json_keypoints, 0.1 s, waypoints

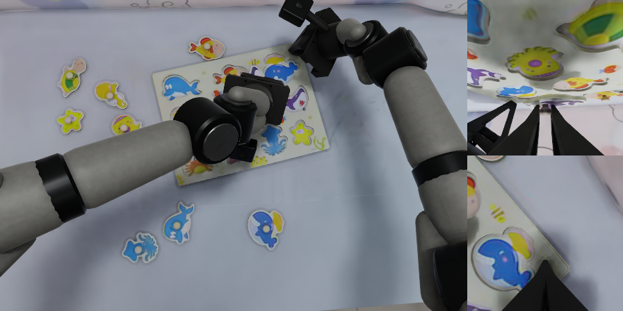R 579 -225 19, 26 44 -86, 87 -49 1, 0. L 497 -137 51, 57 -14 -81, 24 97 0, 12. Camera 292 -55 620, 14 -6 -99, -5 -100 6
{"right": {"points": [548.5, -277.8, 122.2, 570.4, -220.1, 18.8, 587.8, -230.0, 18.9]}, "left": {"points": [429.1, -120.3, 148.9, 500.8, -121.4, 51.4, 493.3, -152.0, 51.3]}}

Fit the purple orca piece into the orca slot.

{"right": {"points": [548.4, -277.2, 121.5, 569.4, -221.2, 16.9, 586.7, -231.0, 17.0]}, "left": {"points": [418.4, -154.7, 150.2, 487.1, -174.2, 52.9, 475.4, -197.5, 52.8]}}
